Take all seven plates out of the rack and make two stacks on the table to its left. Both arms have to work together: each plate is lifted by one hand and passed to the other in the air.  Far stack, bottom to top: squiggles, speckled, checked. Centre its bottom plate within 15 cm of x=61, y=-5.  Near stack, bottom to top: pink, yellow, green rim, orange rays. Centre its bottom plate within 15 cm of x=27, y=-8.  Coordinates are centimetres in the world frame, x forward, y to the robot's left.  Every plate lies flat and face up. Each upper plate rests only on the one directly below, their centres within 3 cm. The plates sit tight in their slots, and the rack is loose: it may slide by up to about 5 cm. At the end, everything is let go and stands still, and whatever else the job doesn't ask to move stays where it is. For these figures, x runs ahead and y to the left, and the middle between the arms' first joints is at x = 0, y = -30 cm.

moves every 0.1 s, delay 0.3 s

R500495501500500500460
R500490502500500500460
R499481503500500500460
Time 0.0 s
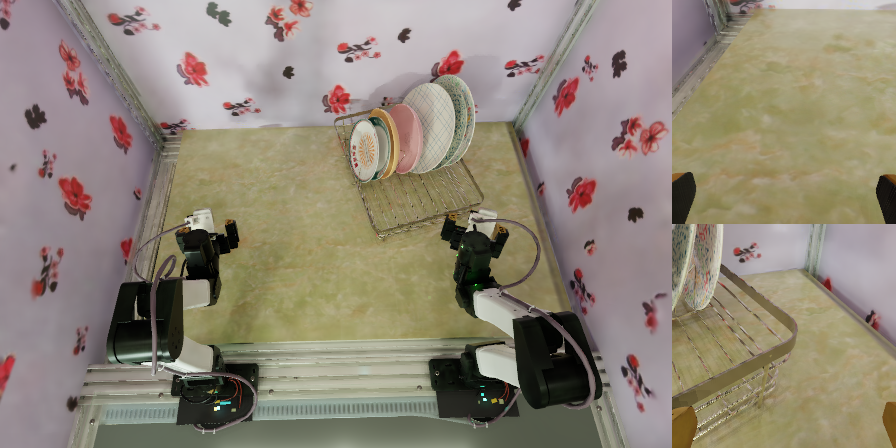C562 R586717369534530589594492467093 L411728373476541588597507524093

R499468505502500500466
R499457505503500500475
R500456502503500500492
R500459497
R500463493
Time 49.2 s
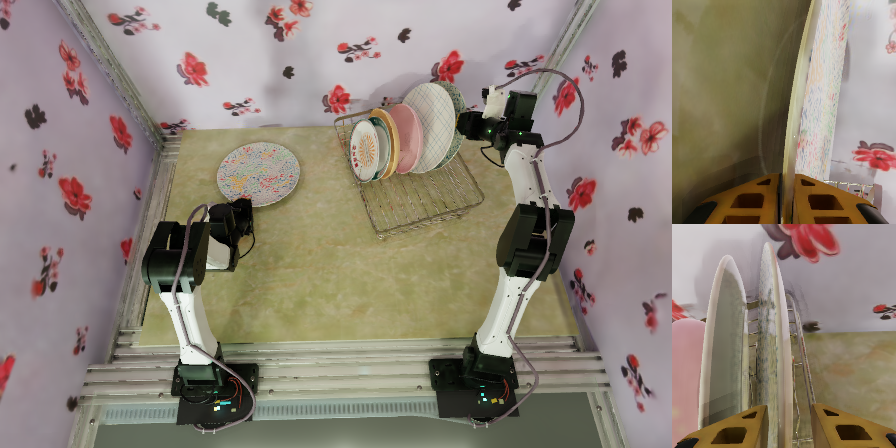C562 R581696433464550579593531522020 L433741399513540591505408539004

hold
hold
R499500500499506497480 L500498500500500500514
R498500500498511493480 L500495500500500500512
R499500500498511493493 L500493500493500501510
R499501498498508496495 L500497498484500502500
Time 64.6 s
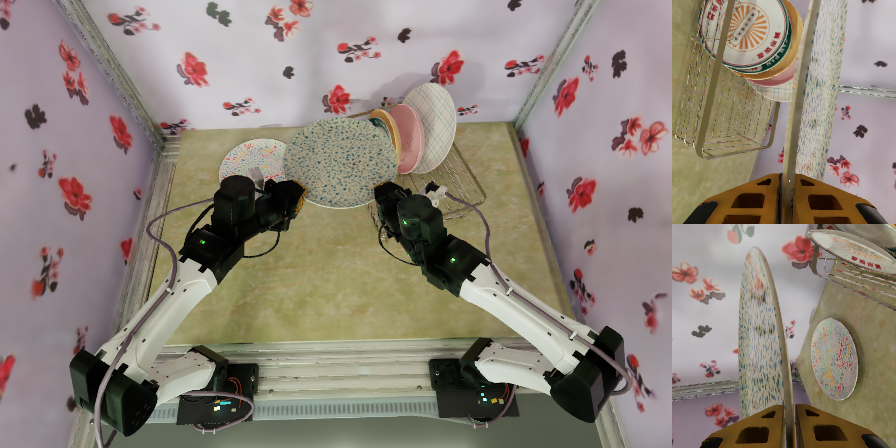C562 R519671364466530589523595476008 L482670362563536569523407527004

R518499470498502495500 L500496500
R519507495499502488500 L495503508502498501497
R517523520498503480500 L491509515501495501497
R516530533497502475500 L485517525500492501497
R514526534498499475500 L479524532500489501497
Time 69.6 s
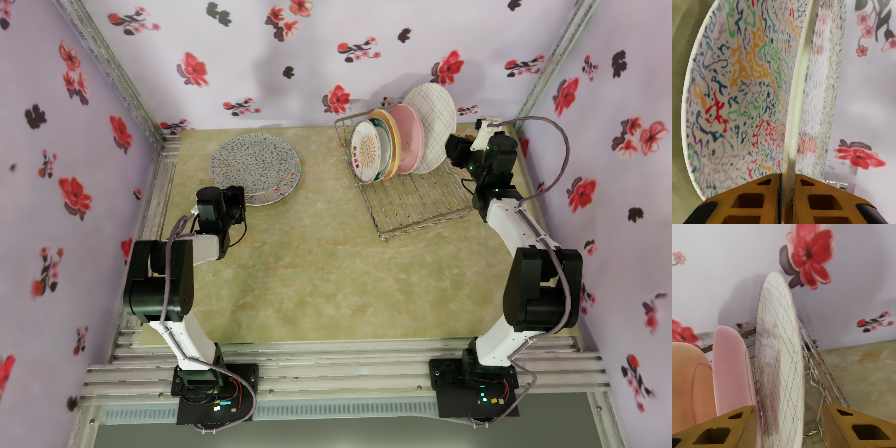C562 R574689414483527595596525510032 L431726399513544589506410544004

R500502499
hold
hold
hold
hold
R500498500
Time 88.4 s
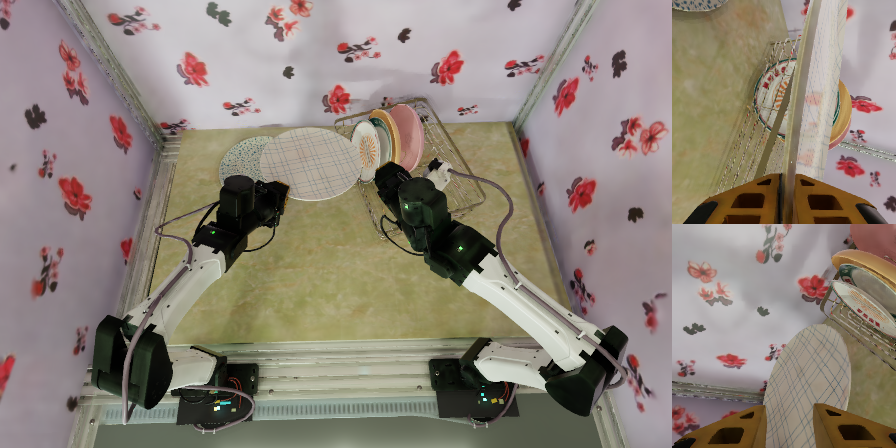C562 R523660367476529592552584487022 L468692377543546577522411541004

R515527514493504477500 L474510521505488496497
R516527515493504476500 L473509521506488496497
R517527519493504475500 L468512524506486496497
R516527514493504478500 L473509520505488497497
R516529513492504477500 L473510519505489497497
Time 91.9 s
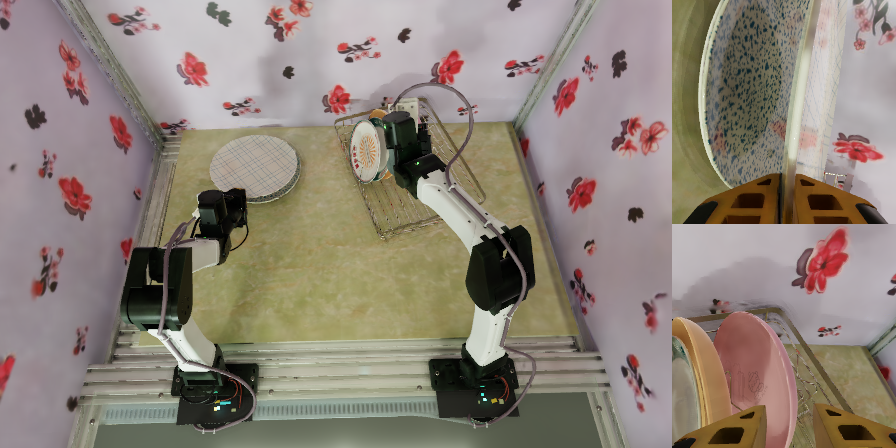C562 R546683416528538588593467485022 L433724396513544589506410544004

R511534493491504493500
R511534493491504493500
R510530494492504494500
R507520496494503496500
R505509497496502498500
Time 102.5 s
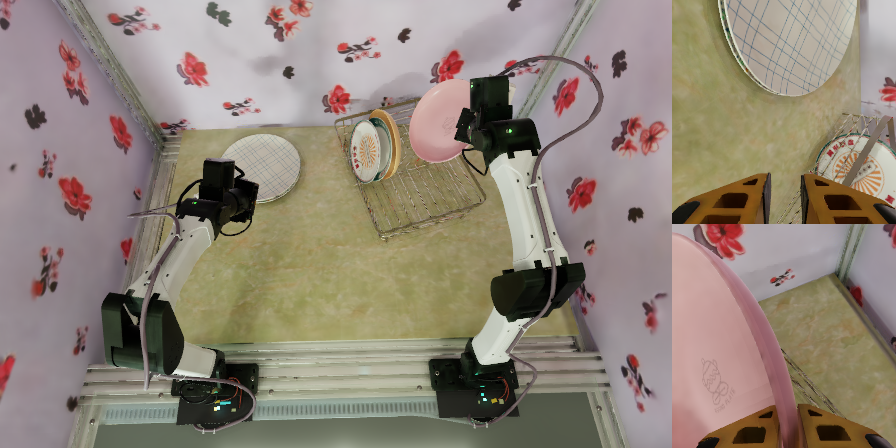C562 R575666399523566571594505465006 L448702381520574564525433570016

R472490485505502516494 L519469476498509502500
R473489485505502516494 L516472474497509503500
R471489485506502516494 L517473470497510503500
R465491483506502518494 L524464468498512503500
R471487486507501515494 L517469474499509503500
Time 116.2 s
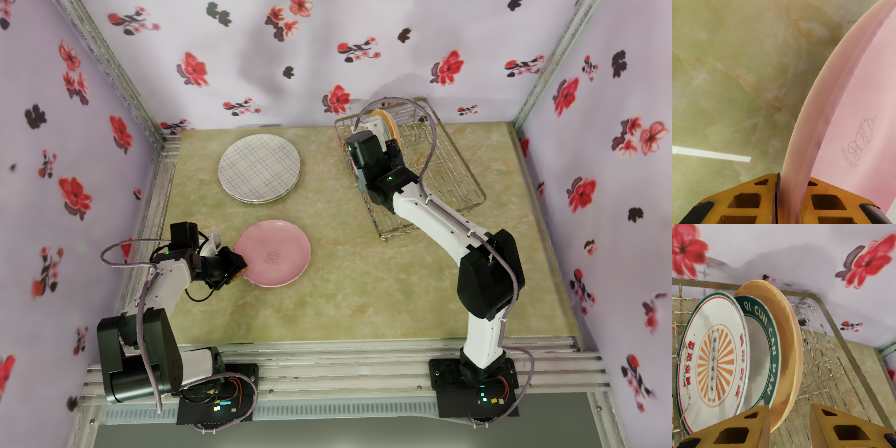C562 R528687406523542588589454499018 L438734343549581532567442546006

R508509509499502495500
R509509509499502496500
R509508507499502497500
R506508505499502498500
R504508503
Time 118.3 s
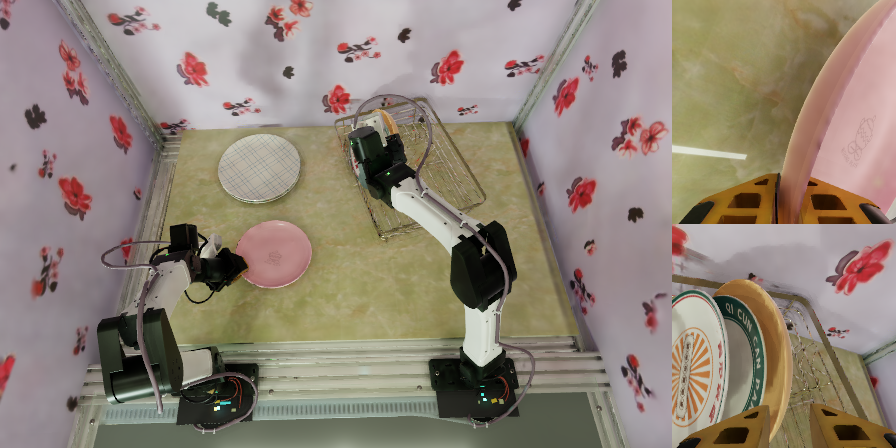C562 R531690412529540587584446497018 L439734342551580532566440545006

R510525507487504499500 L500515505500496498494
R509524506490503499500 L500516504499496498494
R507522507492501500500 L501516504499496497494
R505521506494500501500 L501513505500497497494
R503519507495499501500 L501511505500497497494
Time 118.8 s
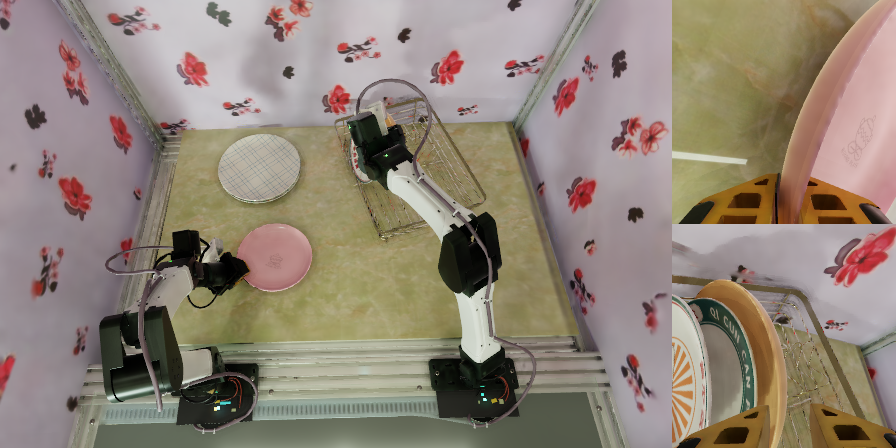C562 R534691418535546582584446495018 L439738342550579534566439544006

R500515505496498502500 L501508505499497497494
R499513505496498502500 L501505504499497497494
R499513506496497502500 L501504503499498497494
R501514507496497502500 L501504502498498497494
R502515505496497501500 L501504501498498497494
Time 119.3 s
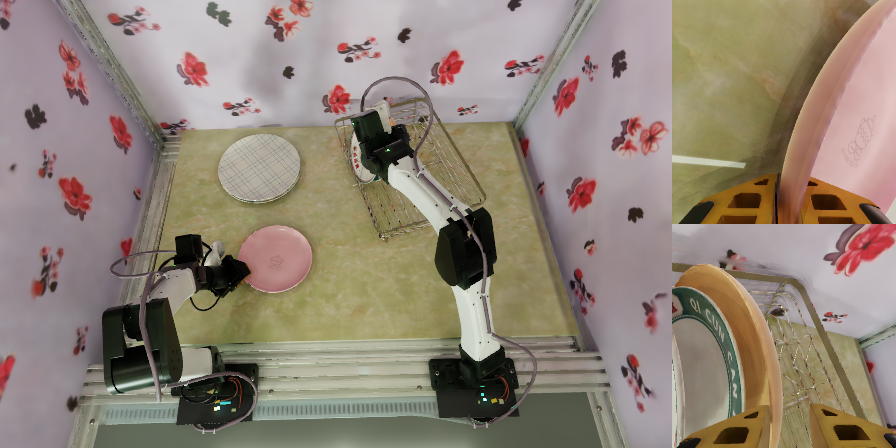C562 R537695421538548579583444494018 L439742342550579536565438545006

R504515506496498501500 L501504501497498497494
R506516508496498501500 L501503501498498498494
R506516509496498501500
R505514507497498501500
R502508504
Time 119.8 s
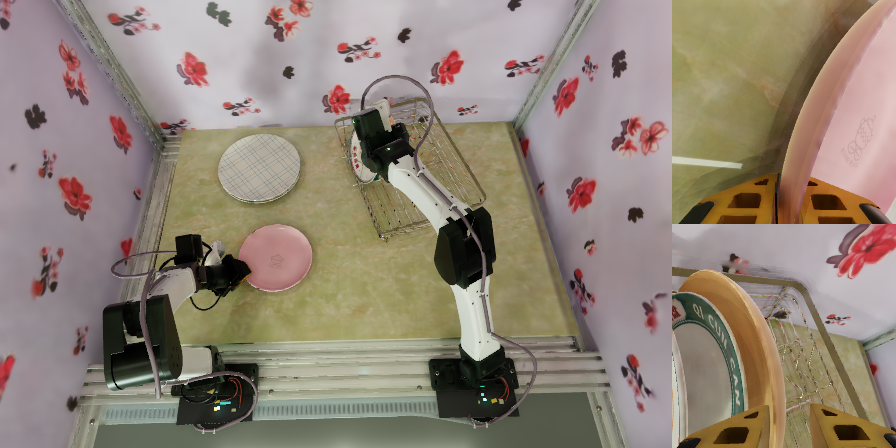C562 R537695422536548580584446495018 L439742343551578536563437545006

R499504503
R499504503
R499504503
R499504502
R499503501
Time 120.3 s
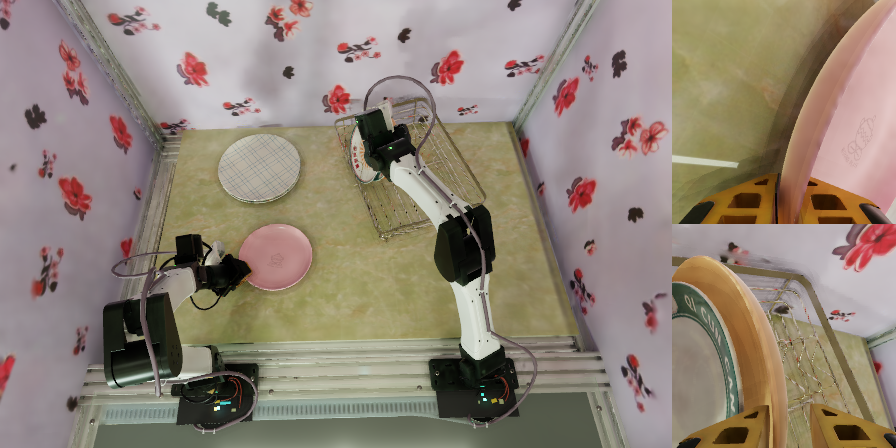C562 R539698424536550579584446496019 L439742343552578536562437546006

R499504501
R499503500
R499503500
R499504499
R499504499
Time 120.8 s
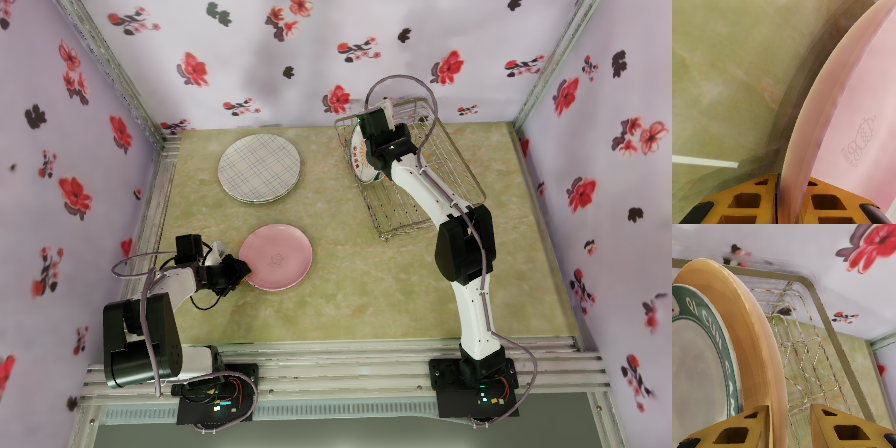C562 R539698424535551579584446497019 L439742343552578536562437546006

R499504499
R500504499
R500504499
R500504498
R500504499
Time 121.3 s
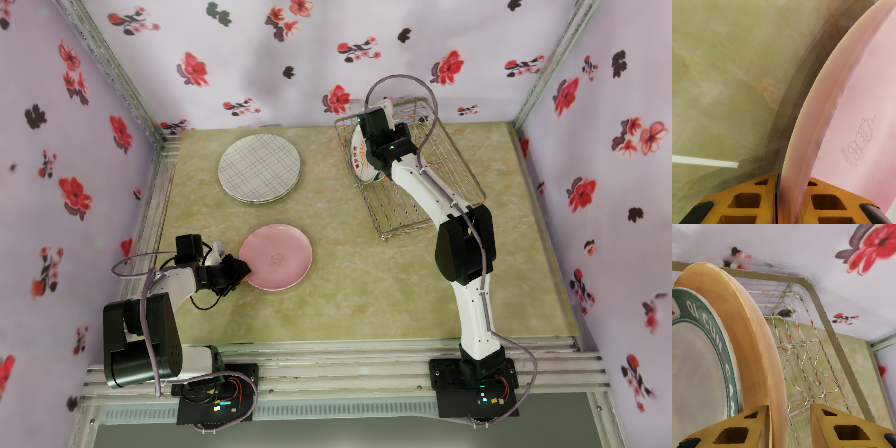C562 R539698425534550579585447497019 L439742343552578536562437546006

R500502499
hold
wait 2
R500499500502504496481 L499500499499500501514
R500499500504508492481 L499500499499500501513
R502497500507512489493 L496497498499500500510
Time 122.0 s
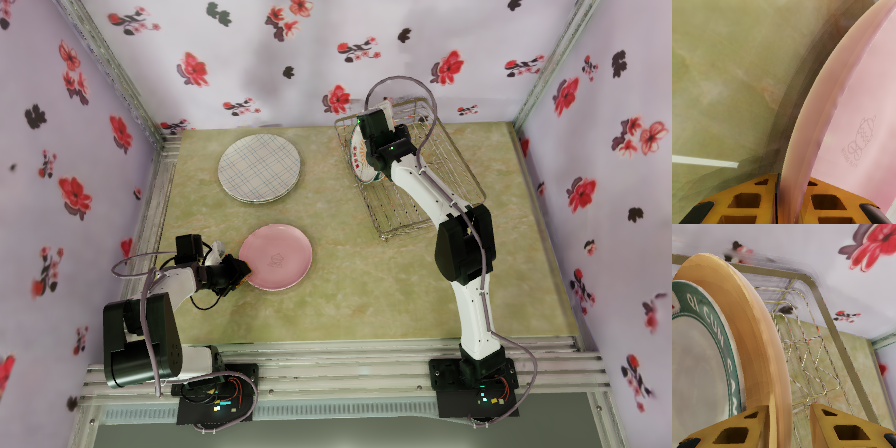C562 R539699424535551579584446498019 L439742343552578536562437546006

R502498501507513487493 L495492496
R500493500507510489494 L492486494
R498487500506506493495 L489480493
R496483500505504495495 L489475492503503499500
R495478500505503495496 L490471492504504499500
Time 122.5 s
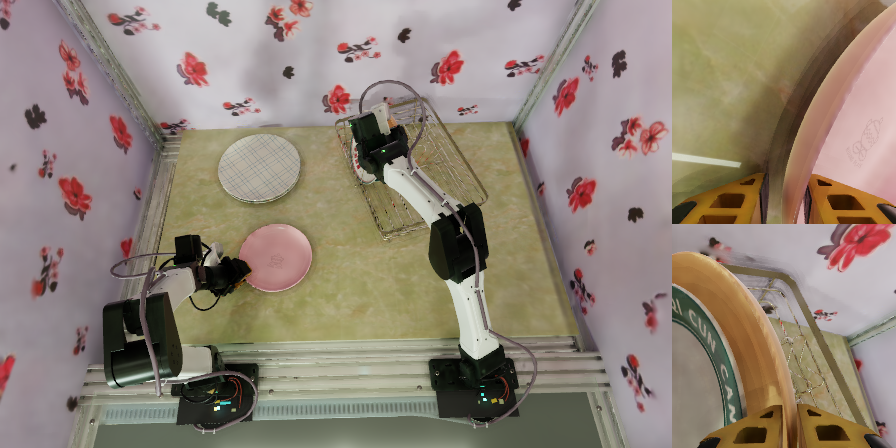C562 R540699424547543577577437488005 L438743342550579535562439549018

R495471499506503494496 L492466493504504498500
R496466497507503494496 L493463494504504498500
R498460495509503495496 L495458496504505497500
R501455494512503496496 L496454496504505496500
R504449493514503498496 L498452494503505496500
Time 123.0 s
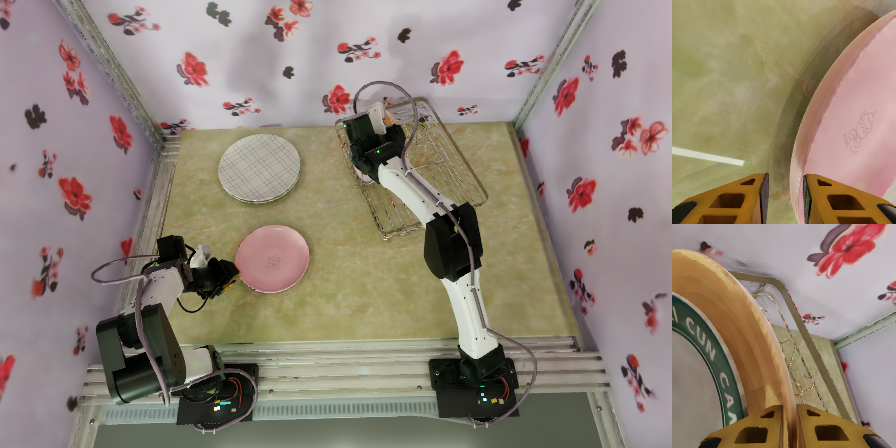C562 R539698425551538577573433485005 L431737339547581535562441551018

R507444491516504499496 L500451491503504496500
R513431488518505501496 L503449490502504496500
R519420487521506504496 L506447491501504497500
R518424488519506504496 L508459492501504496500
R522421488520506507496 L512461498499504498500
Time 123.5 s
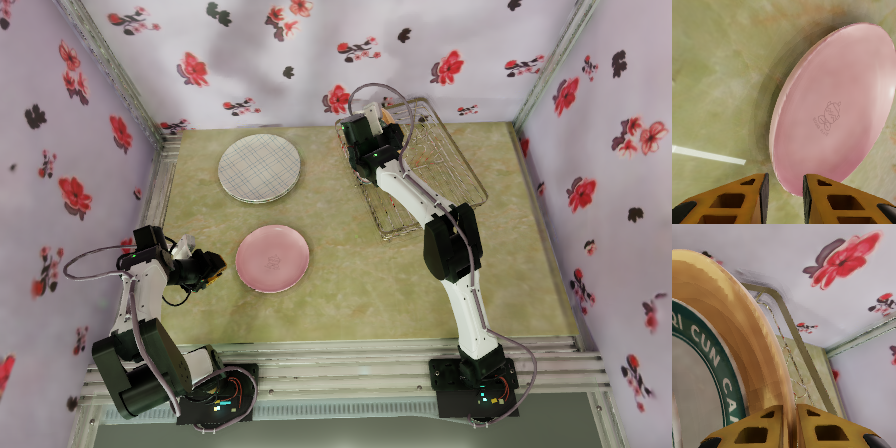C562 R538697425551534579570430485005 L426725339547581536563441550018

R527421489521505509496 L517462502497503500500
R523432489518504509496 L514467504498502501500
R529434485517504512496 L516472508497500501500
R532436482515503514496 L517479508494498502500
R529443482513501514496 L517481510494498502500
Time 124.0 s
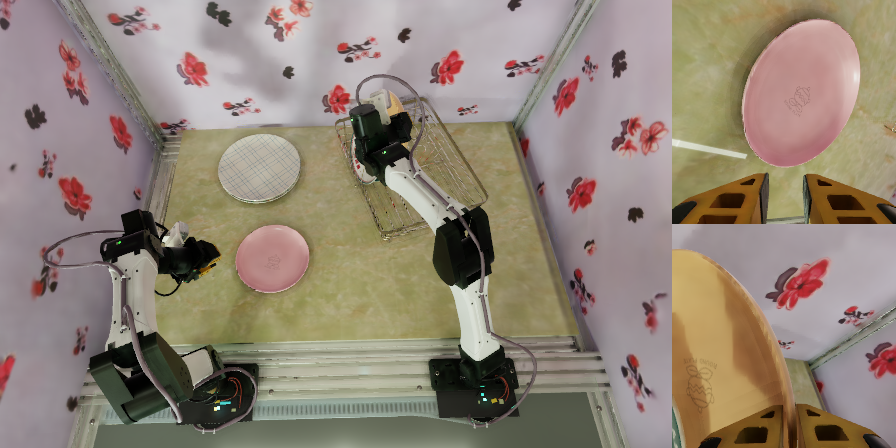C562 R542682424552525582571434475005 L428709340546582534566442548018

R532450477510501518496 L519476515496497503500
R533460471506500520496 L521474517496495504500
R534470464503500523496 L527470519498495504500
R534475460501500524496 L529468519499493504500
R524478467502500520496 L520477512499493502500
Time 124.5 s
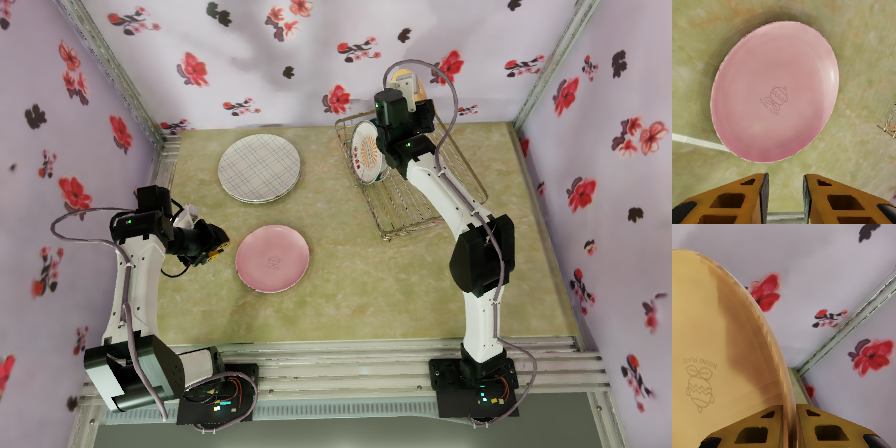C562 R552670422553522582576444466005 L433703345543585531569447550018

R517483466501500520496 L521478510499492502500
R512488465501501522496 L524477510500492502500
R509490467501501519496 L522477510501494501500
R506488466502502521496 L525474510503494500500
R503487465503502522496 L526474509502493500500
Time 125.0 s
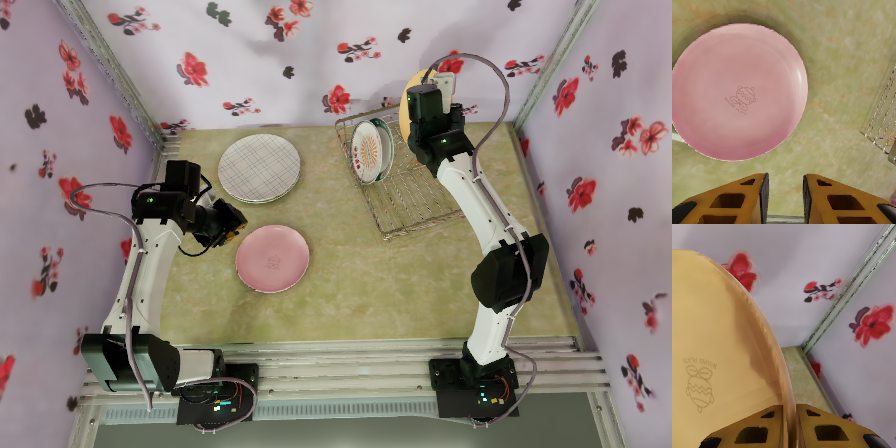C562 R565666412548536580586462465005 L445693352536588530570453553018

R501487468503502520496 L526475508502493500500
R497489468503502521496 L530473507503493499500
R493491469503502522496 L529473505503492499500
R491492472503502520496 L527475504504493498500
R484493471503502522496 L529474503504493497500
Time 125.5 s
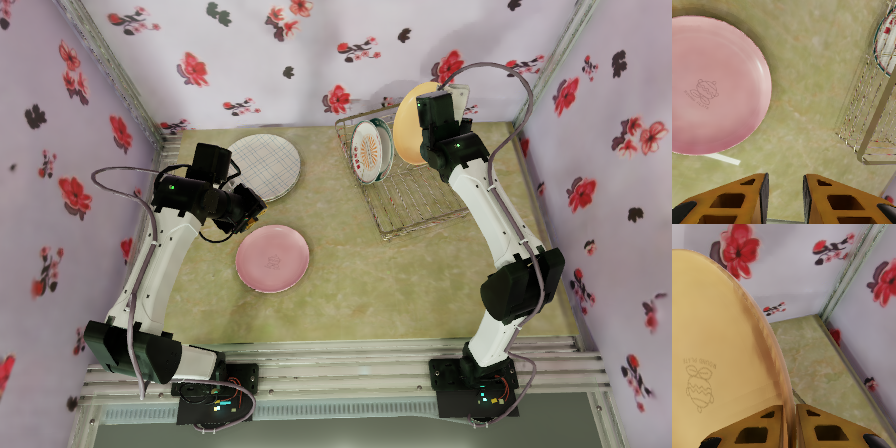C562 R565669404542548577591476466005 L455686356534588534569452554018

R477494471503502524496 L530473502504492497500
R478492474504502520496 L524476502504494497500
R470493474503501521496 L521478501504494497500
R466495475503501523496 L517481499503494497500
R473492478503501520496 L513483501503495497500
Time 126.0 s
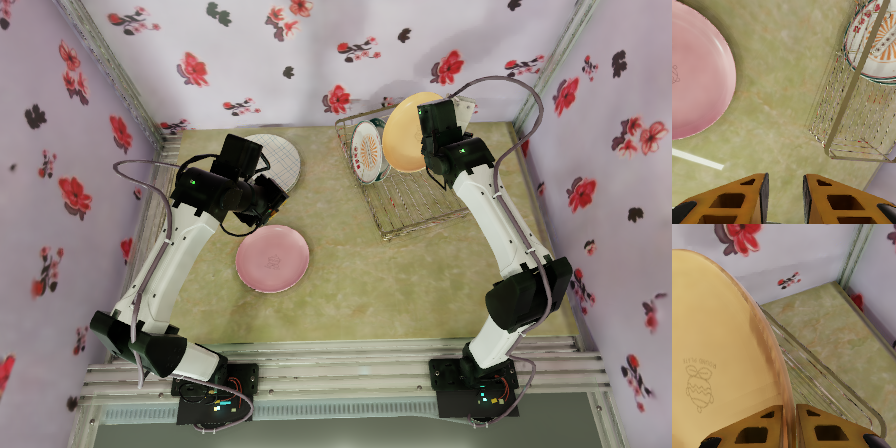C562 R561673397532558575593496463005 L469677358534585540565449556018

R471493475502502521496 L512485499503496497500
R469493473502503522496 L509487500503496498500
R474491475502502519496 L507488500503497498500
R470493473501502520496 L505489501503499498500
R470494471500503522496 L502491501
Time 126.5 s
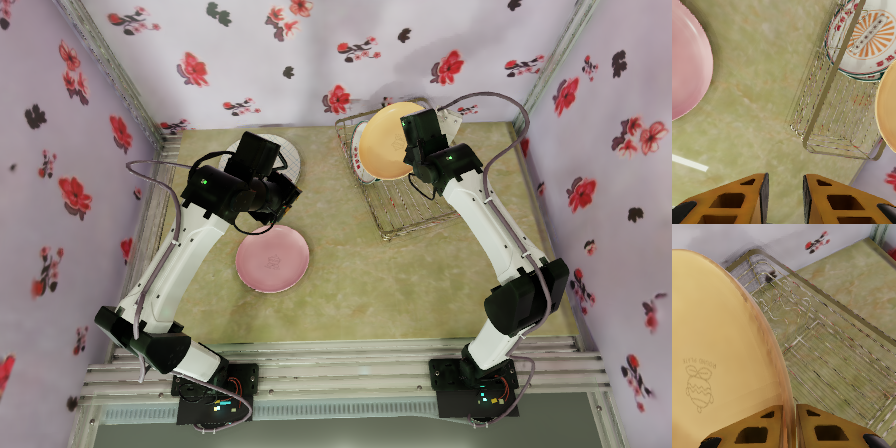C562 R551677393522565573592512462005 L475673357534584543561446558018

R476491474501503518496 L502491502
R473492471499503520496 L502491502
R471493469498505521496 L502491502
R478491472499504518496 L502492501
R475493469497504519496 L501495501
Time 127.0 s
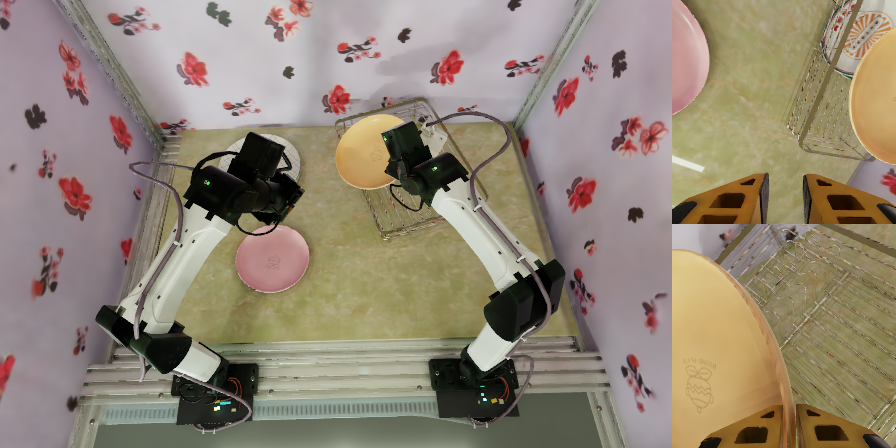C562 R538683386509571570587529459005 L477672357533583544560445559018

R476493468496505519496 L501497500
R481491471497505517496 L501498500
R481491470497504516496
R485491472497505515496
R487489473497504514496
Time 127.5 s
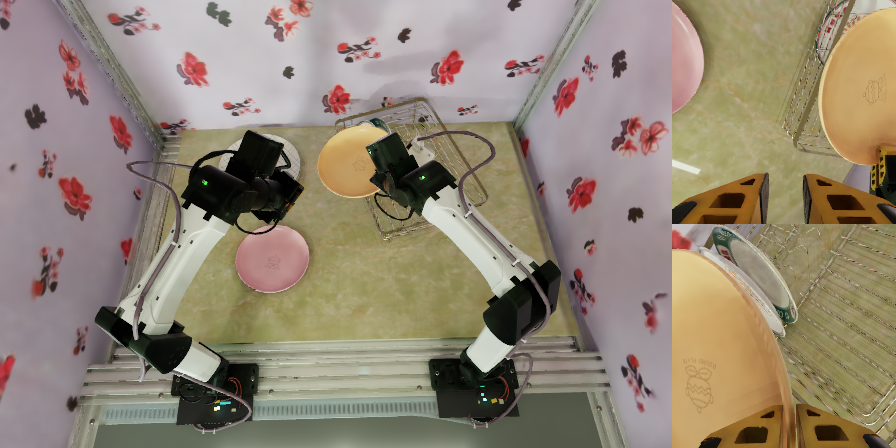C562 R528687379499576565579540454005 L477670358534582546559444558018

R490487476498504512496
R493487478498503510496
R494487479499503509496
R495487480499502508496
R495487480499502508496
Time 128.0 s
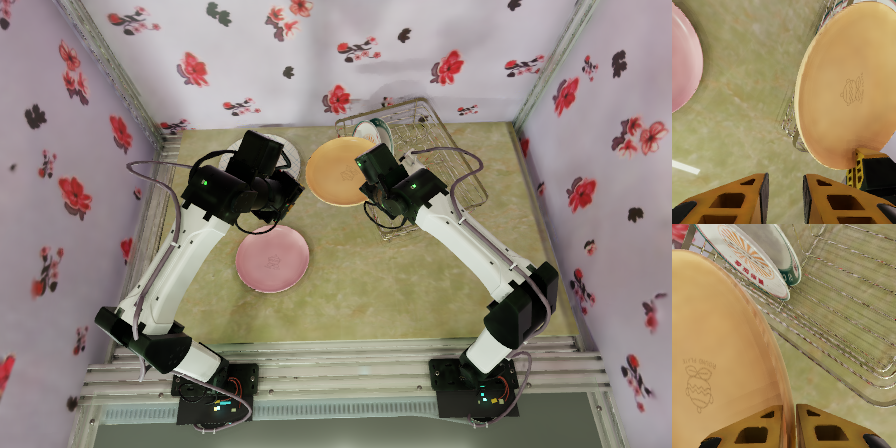C562 R521689373493579561572546448005 L477670358534582546559444558018

R496485482499502507496
R497485482499502507496
R497485481499502507496
R497485483500501506496
R499484484501501505496
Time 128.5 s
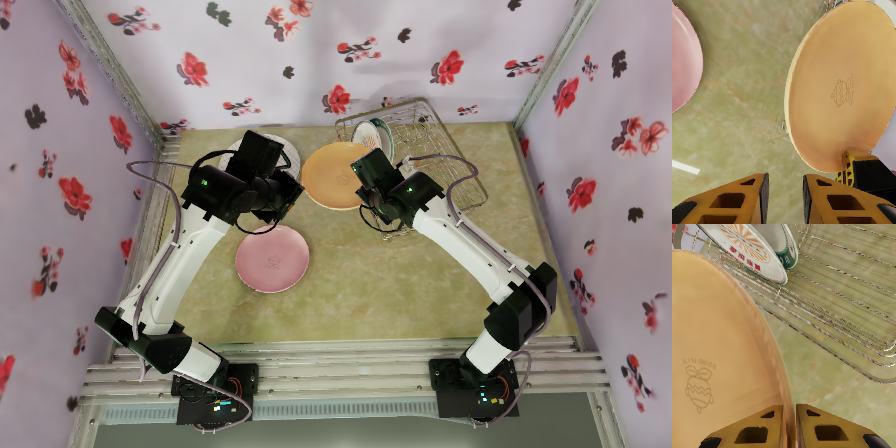C562 R519691370491581558568548445005 L477670358534582546559444558018

R501484486501500505496
R502484487501500504496
R502483488501500504496
R502482489502500504496
R502484490502500504496
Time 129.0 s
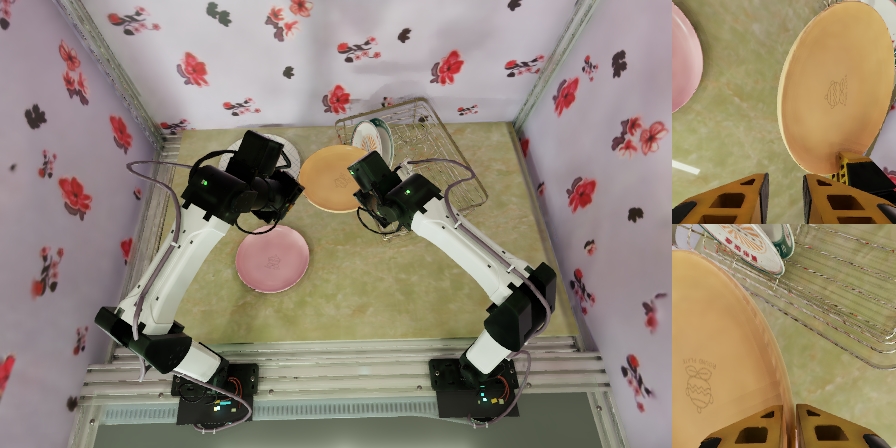C562 R517691368489582557566548443005 L477670358534582546559444558018

R501489493
R500497497
R499504500
R499505500
R499505501
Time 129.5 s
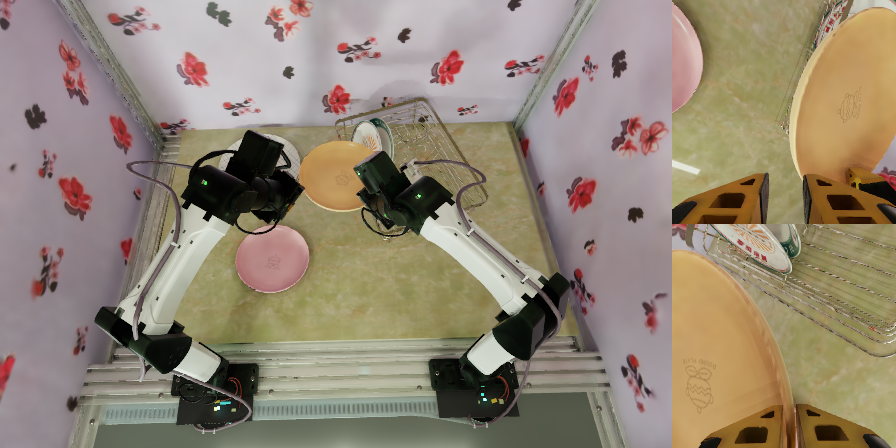C562 R518686365486579559564553444005 L477670358534582546559444557018

R499504501
R499504501
R499503502
R499503502
R499503502
R499503501
R499503501
R499502501
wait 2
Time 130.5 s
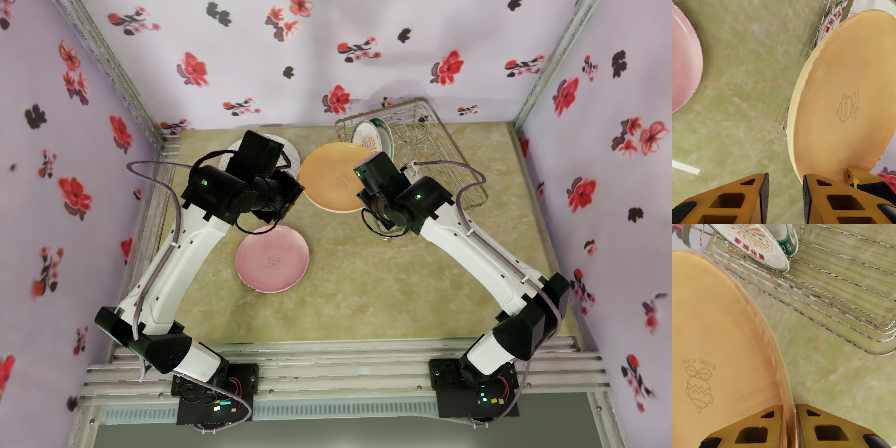C562 R518686365486580558564552444005 L477670358534582546559444557018

hold
hold
L505507504497502499532
L509515508494504497532
L514523512493505496517
L517529514492507496500
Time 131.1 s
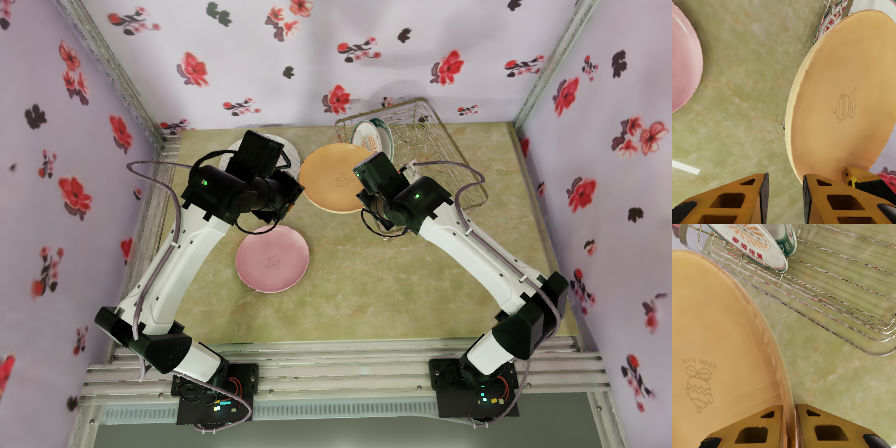C562 R518687365486580558564552443005 L477670358534582546559444557026

L512522511495506496500
L510523510496504498500
L509523508497503499500
L507521507498503499500
L507523506497503499500
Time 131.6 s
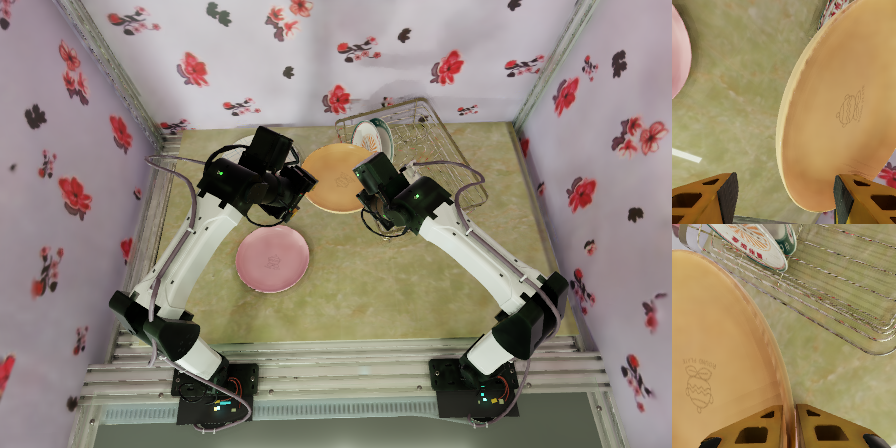C562 R518687365486580558564552443005 L481676361538584540560445559050

L507522505497503499500
L508521505498503500500
L508521505498503500500
L505519503497502500500
L505518503497502500500
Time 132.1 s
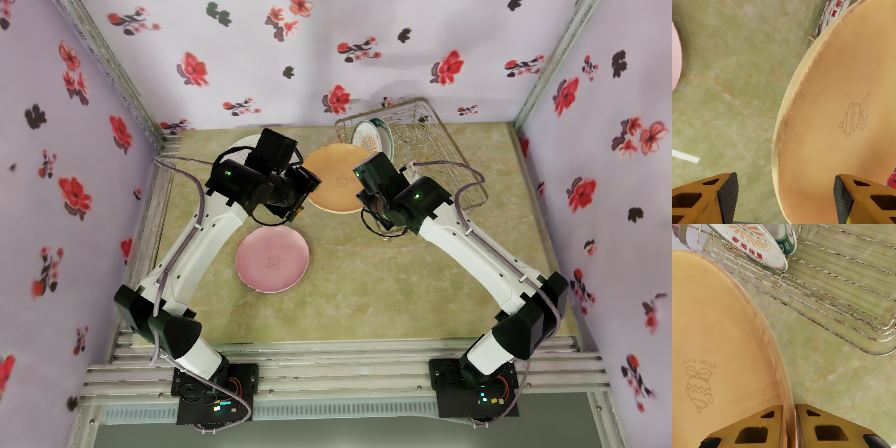C562 R518687365486580558564552443005 L483679363539583539559445558050

L505519502497502500500
L506521503497502500500
L505521501497502500500
L505518501497502500500
L504515499497502500500
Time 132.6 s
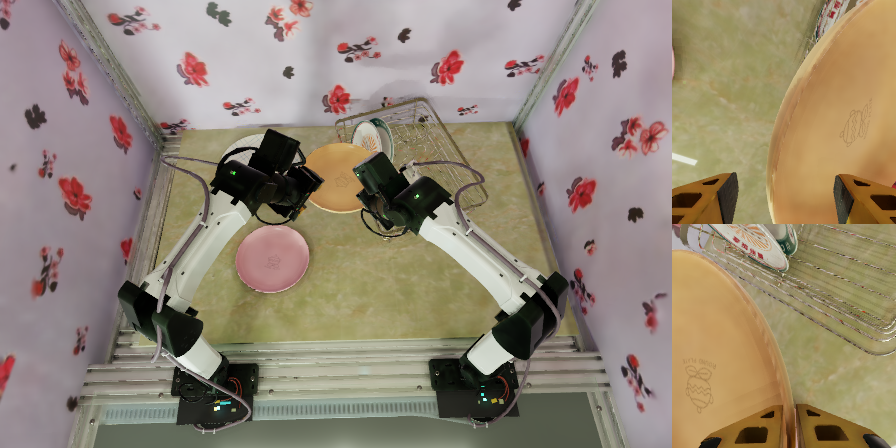C562 R518687365486580558564552444005 L484681365539583540559444558050

L504513499497502500500
L503513498497502500500
L503513498497502501500
L503512498497502500500
L502508499
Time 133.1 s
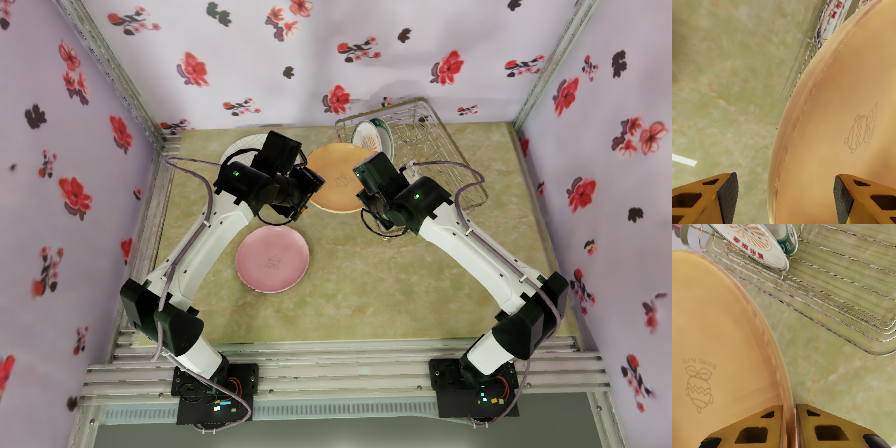C562 R518687365486580558564552444005 L485683366539583540559444558050

L501504499
hold
hold
hold
hold
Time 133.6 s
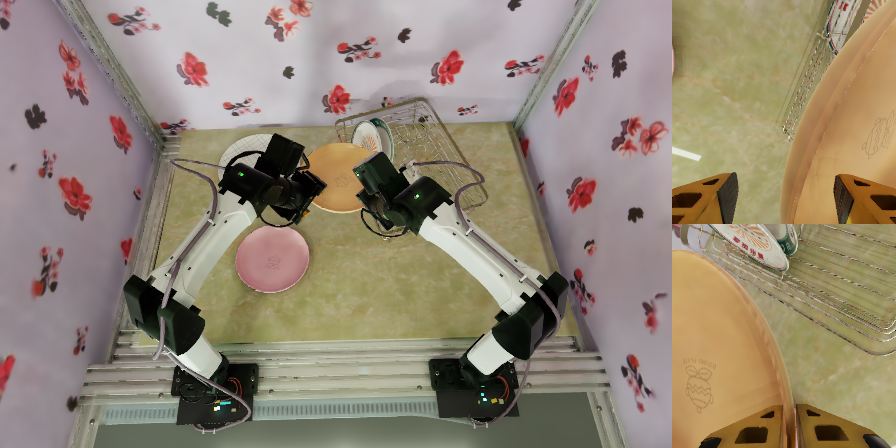C562 R518687365486580558564552444005 L486687366540584537560446559050

hold
L499500500500500501460
L499499500500500501460
L499499500500500501469
L499499500500499501490
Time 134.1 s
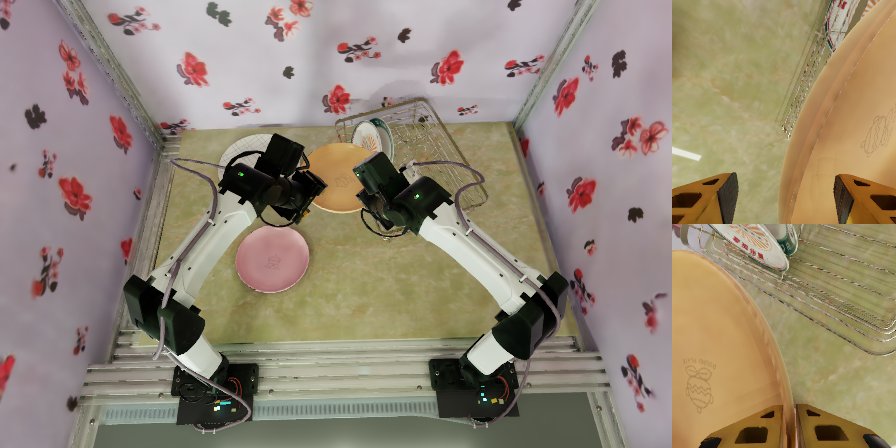C562 R518687365486580558564552444005 L486687366540584537560445558040

L499500499499499501493
L498500499499499501494
L499500499499500501494
hold
hold
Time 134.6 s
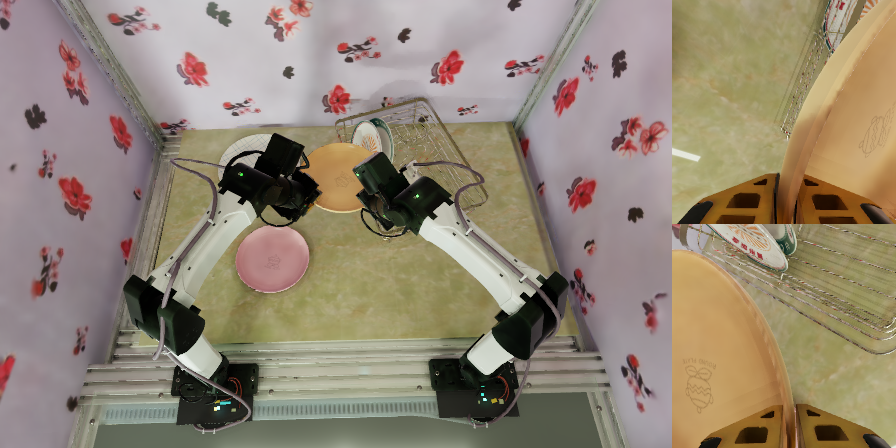C562 R518687365486580558563552443005 L486686366540584537560445558007

hold
hold
L499500498
hold
L499500498
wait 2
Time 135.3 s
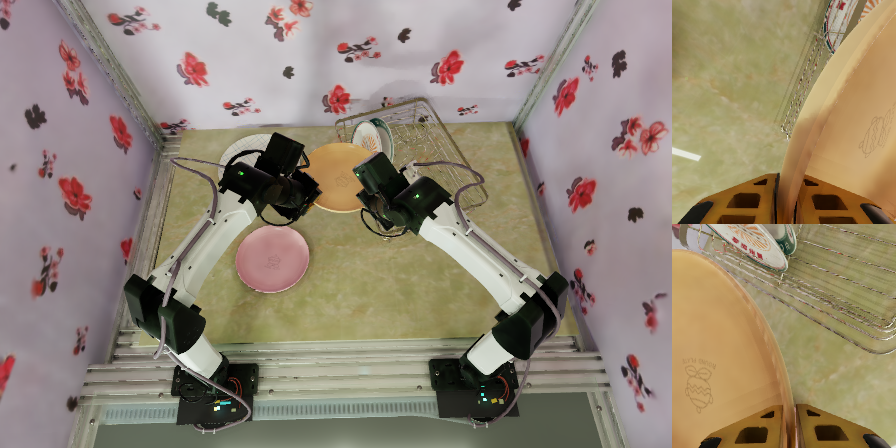C562 R518687365486580558563552443005 L486686366540584537560445558007

hold
R501492495500500499516
R502484490500500499516
R506472482500500499512
R512462477 L501499503
R515463478501503501500 L502498504
R530471484502502498500 L503497504503500498495
R547482489502500494500 L503497504503499498495
